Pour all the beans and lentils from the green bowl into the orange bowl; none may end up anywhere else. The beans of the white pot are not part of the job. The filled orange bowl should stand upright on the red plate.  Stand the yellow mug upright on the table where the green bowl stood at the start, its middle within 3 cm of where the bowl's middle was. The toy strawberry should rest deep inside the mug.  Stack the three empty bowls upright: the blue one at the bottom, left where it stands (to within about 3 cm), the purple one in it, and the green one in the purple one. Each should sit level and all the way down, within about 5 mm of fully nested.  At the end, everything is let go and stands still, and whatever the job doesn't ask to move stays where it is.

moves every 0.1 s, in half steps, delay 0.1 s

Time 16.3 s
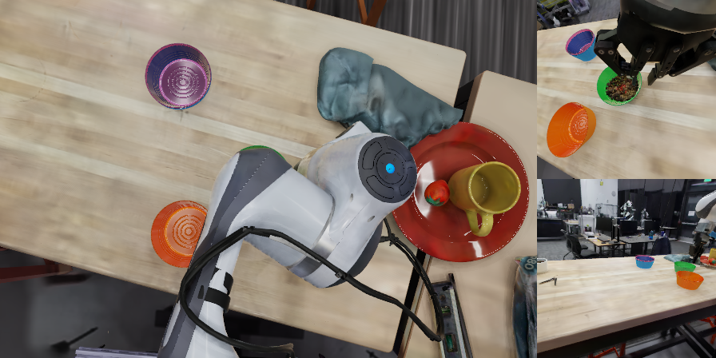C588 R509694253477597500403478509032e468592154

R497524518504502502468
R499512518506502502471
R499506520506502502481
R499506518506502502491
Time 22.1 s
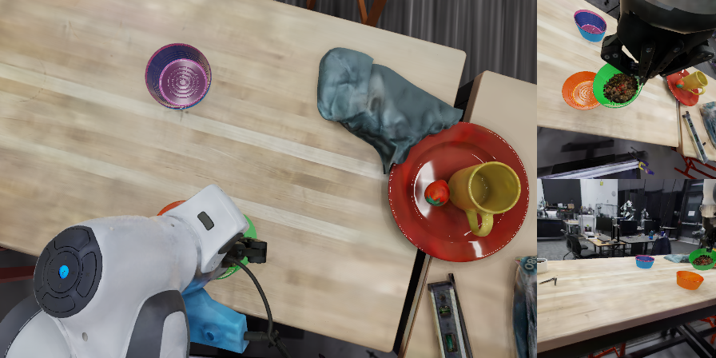C588 R491667229537593497408537508002e448592114

R484494503498500470498
R476498502497502458498
R470504498494502446498
R465508493491502438498
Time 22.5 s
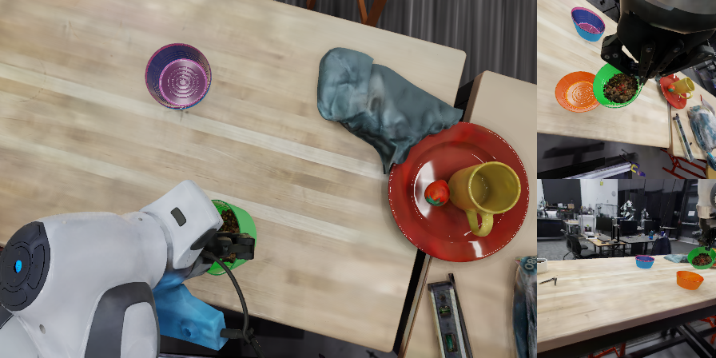C588 R490666231550586498414550508002e446592115

R463506491491504434498
R465500491491504432498
R467498492493504436498
R470498496494504442498
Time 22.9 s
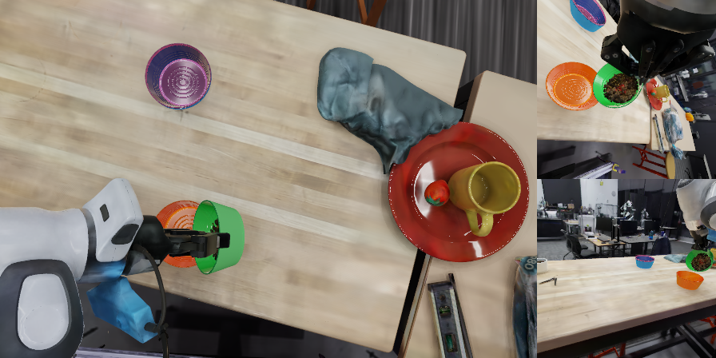C588 R483665231576565496435576506002e443592119

R474498498495506452498
R478498500493506460498
R482498501494506468498
R484500503494506472498
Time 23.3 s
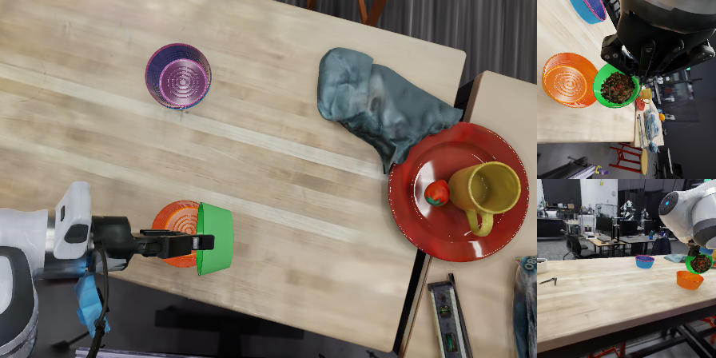C588 R477665231589545495456590505002e441591126

R484500503496506474498
R482502501496506474498
R480504501494506474498
R478506500494506474498
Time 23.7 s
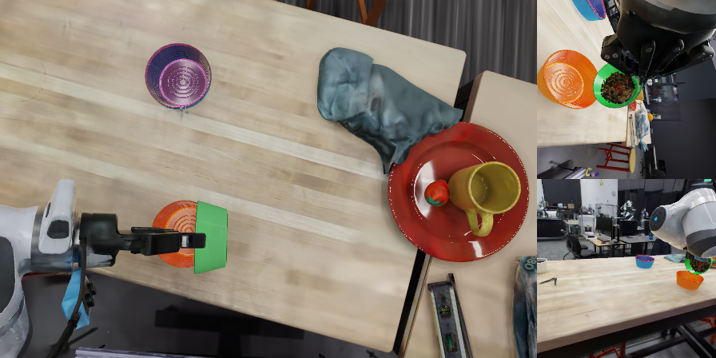C588 R474664231595532495468595504002e442590134

R478508502494506474498
R478510502494506474498
R476512502494506472498
R472514502494506468498
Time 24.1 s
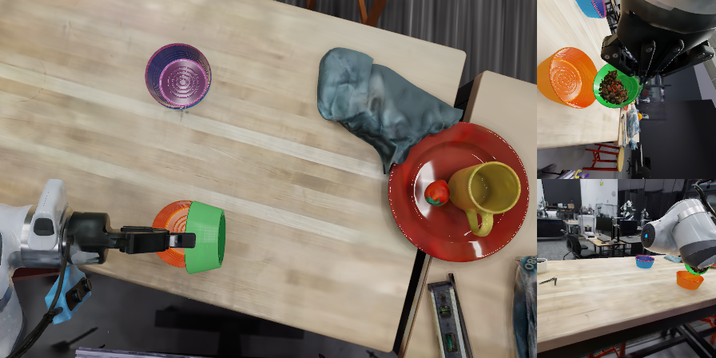C588 R470664231598518494482598503002e444591144

R464520505493506462498
R456528505493504458498
R456534507493504462498
R458536507492504469498
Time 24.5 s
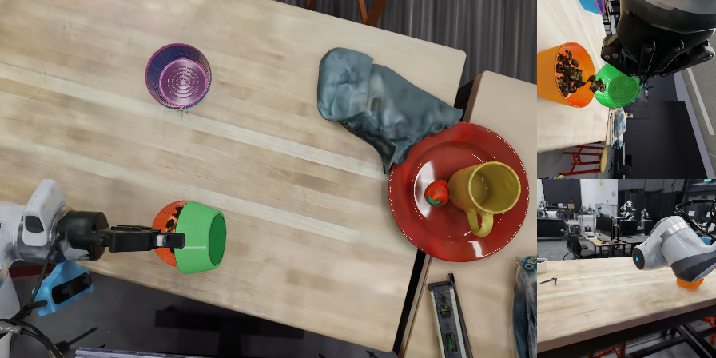C588 R466665231600498493502600503002e449594161

R472526504493506480498
R484514503495506488498
R494504498498506494498
R498494496498506498498
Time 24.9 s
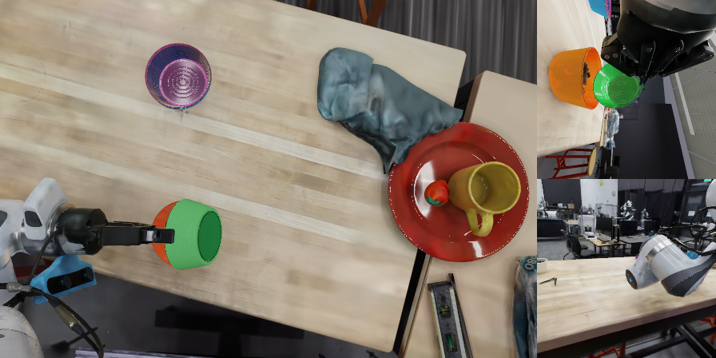C588 R462670233599488494512599501002e451601177

R500492494
R499492492
R499494492
R499498492
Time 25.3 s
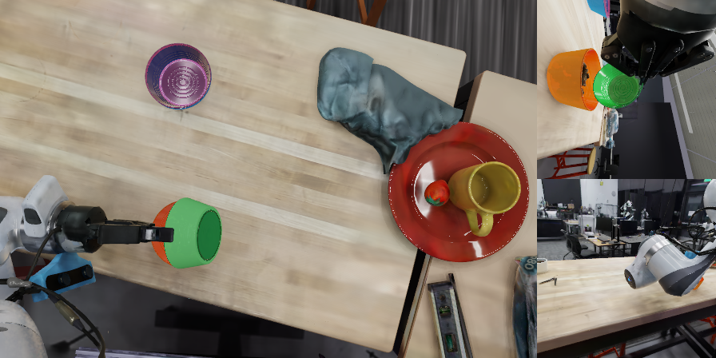C588 R462669233599487493513599501002e451602178

R500500494
R500502494
R500502496
hold
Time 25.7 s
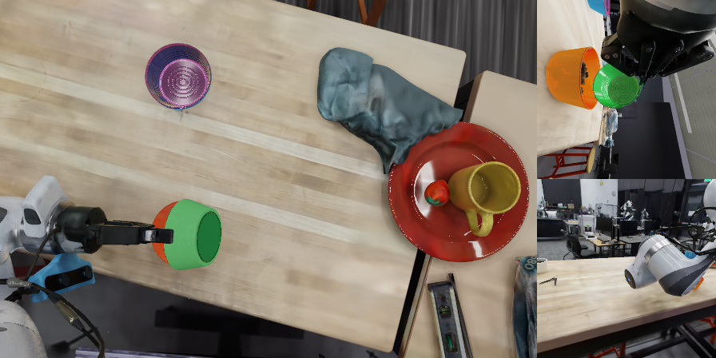C588 R462669232599487492513599500002e451602178

hold
hold
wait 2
R502482506500500504498
R503464510501500508498
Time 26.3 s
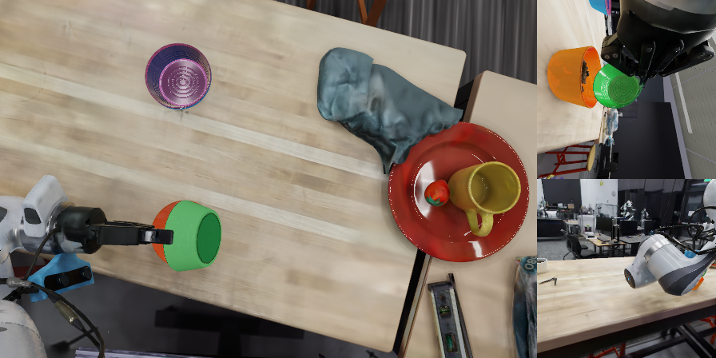C588 R462669232599487491513599499002e451601177

R512448531504500526498
R522436549505498544498
R533442568509498566498
R540446577512496579498
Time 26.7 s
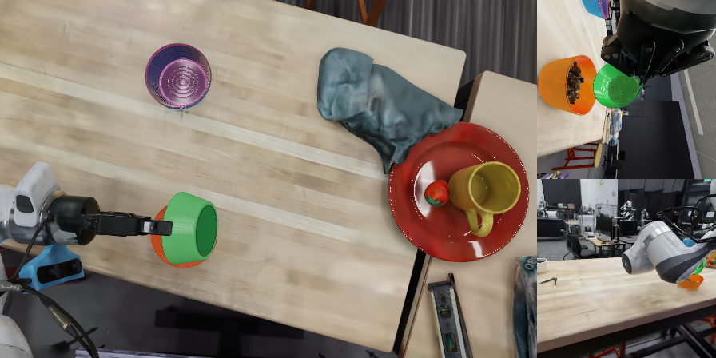C588 R463664237599500489500600499002e451598171

R540458585514496585498
R539468589514494587498
R539486593512494587498
R539500597512494587498
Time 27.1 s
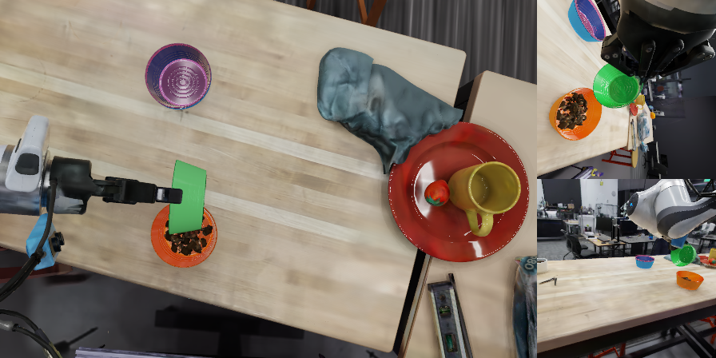C588 R468659249590543490457590504002e449592154

R536516602512496587498
R534526604512496587498
R526534606510496587498
R522540609510498587498
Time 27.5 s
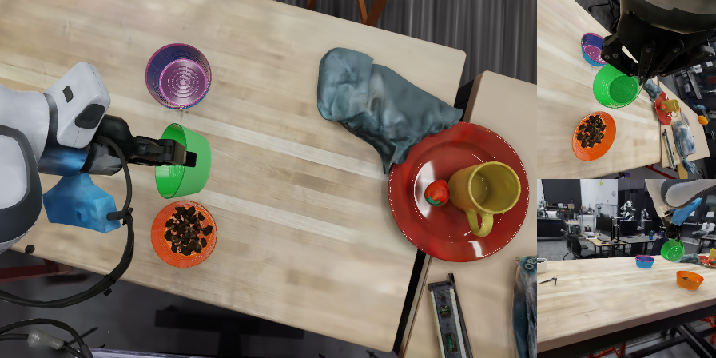C588 R472660263560579494421561508002e452591151

R514548613510498587498
R511554618511498589498
R505558622511498589498
R501560624511498589498
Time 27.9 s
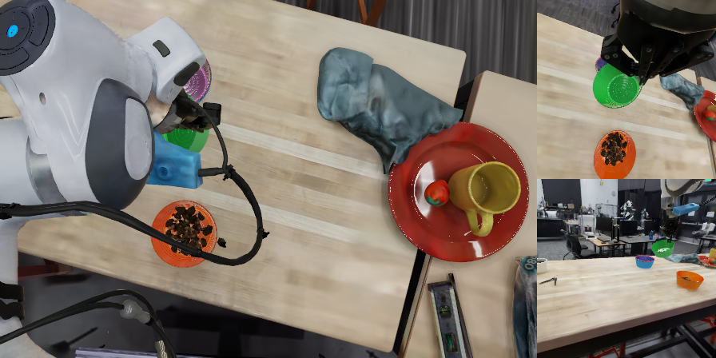C588 R474665276519598498402519510002e460593159

R500562630509498574498
R498562637508500558498
R496562615504500534498
R495562591503500520498
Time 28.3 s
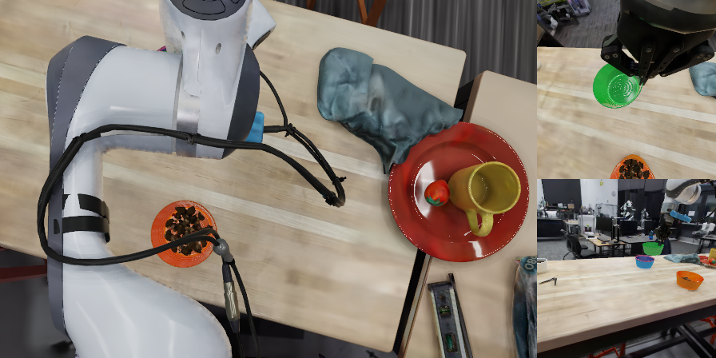C588 R475674292483599501402483510002e472600172

R492542559503500510498
R495522536
R502506522
R507500514
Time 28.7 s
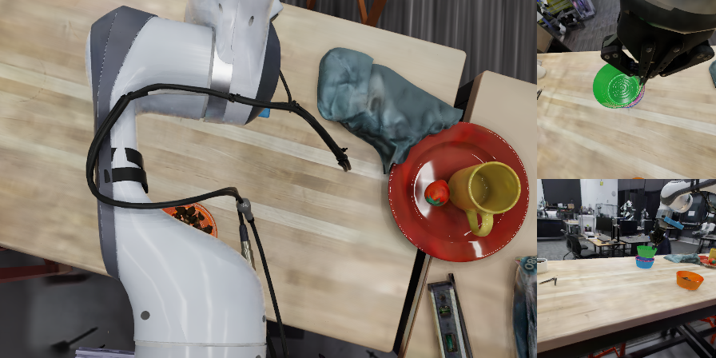C588 R473680300476597501403476509002e477606181

R509500509
R509504507
R506508506
R506508504
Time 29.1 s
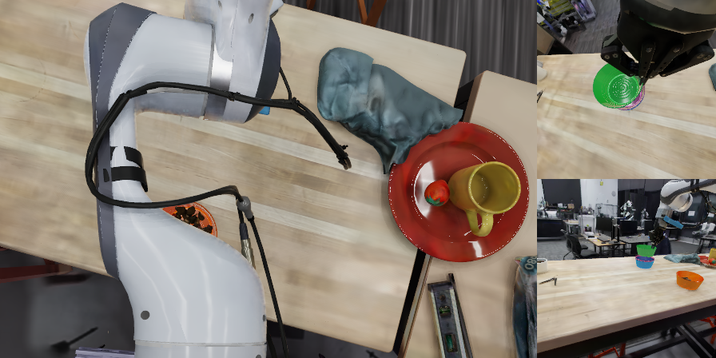C588 R473679301476597502403476509002e477606181

R504506502
hold
hold
hold
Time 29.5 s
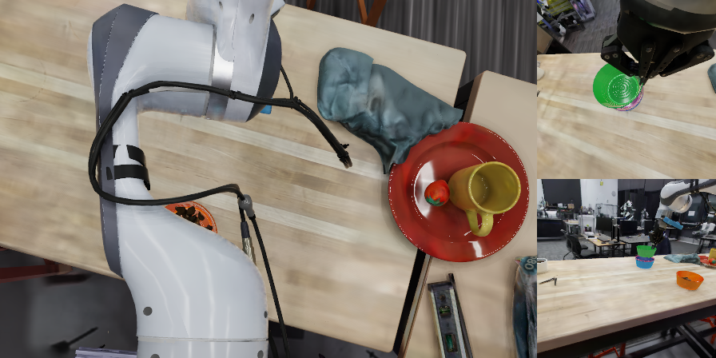C588 R474681302477597502403477509002e478607181

hold
hold
hold
hold
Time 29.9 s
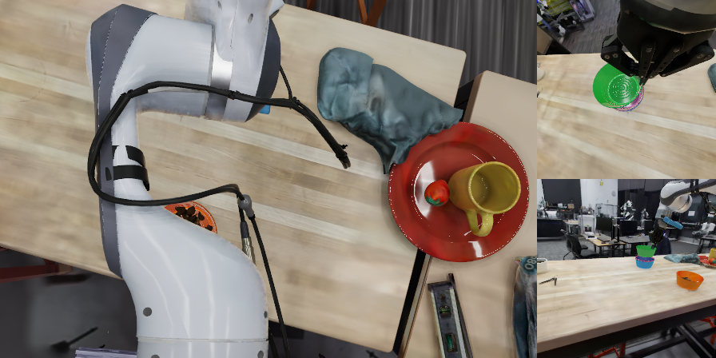C588 R474680302477597503403477509002e478607181

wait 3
R498518498
R498536498
R500552498
R500562498
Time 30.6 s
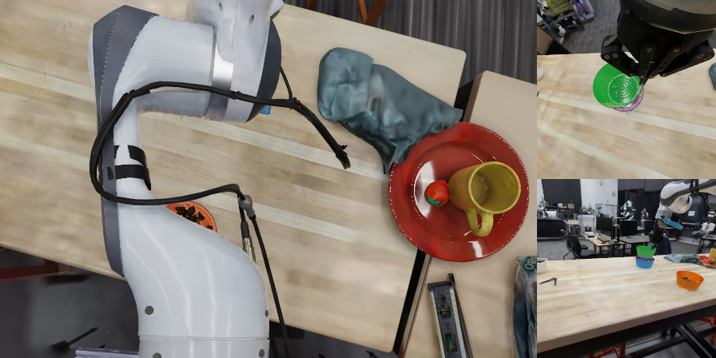C588 R474682302477597503403476510002e478607182

R502556496
R502546496
R504530494
R506520494
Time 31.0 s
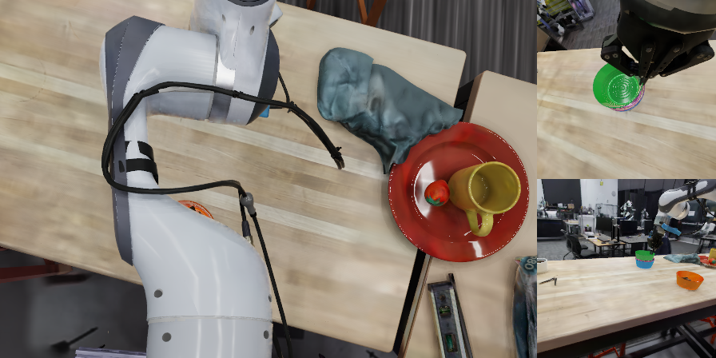C588 R473689302476597502403476510002e479608183

R506512494500498498530
R506508494500498498530
R506508494500498498527
R506508494500498498518
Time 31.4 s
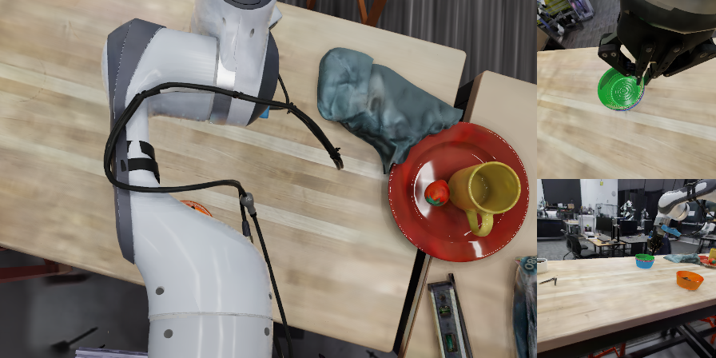C588 R473690302476597502403476510019e479608183

R506508494500498498509
R506506494
R506504496
R504502496
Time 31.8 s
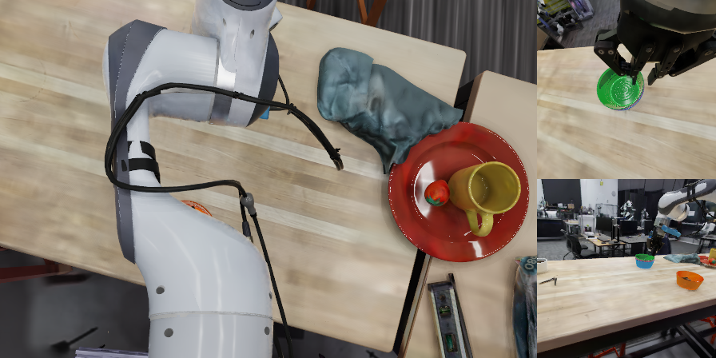C588 R473691302476597502403476510032e479608183

hold
hold
R498496498
R498496498
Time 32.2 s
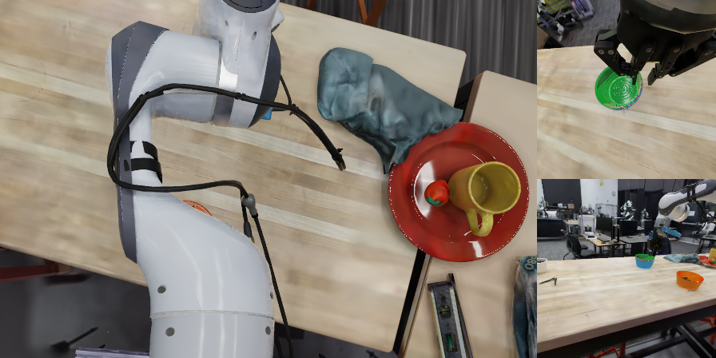C588 R474692302476597502403476509032e479608183

R498496498
hold
hold
hold
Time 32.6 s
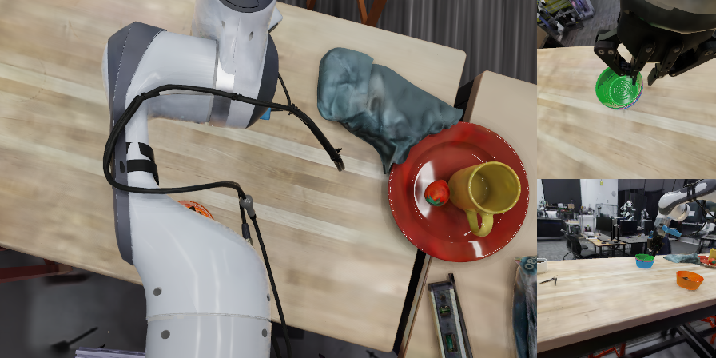C588 R474691302477597502403477509032e479608182

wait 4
R504482500
R512462497
R537454485
R560450472
R597452451498502502500
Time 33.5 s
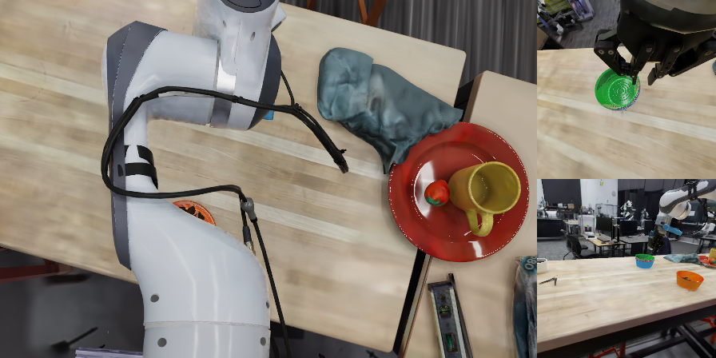C588 R477688301479598504403478509032e479607181

R624454435496502500500
R645460421494504498500
R650466413494506494500
R650470411493508492500
